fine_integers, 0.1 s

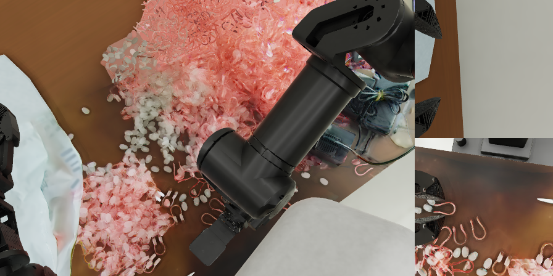R 207 -84 14, 0 0 -100, 98 20 0, 23. L 590 218 268, 94 -16 -29, -16 -99 2, 92. Camera 186 20 1069, 17 -12 -98, -57 -82 0
20709,-8409,1394,-19902,-24296,24,2294,58999,21760,26842,24268,-1787,18011,9240

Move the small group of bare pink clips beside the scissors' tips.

20705,-8511,1339,-19864,-24328,36,1108,58999,21761,26842,24268,-1787,18011,9240
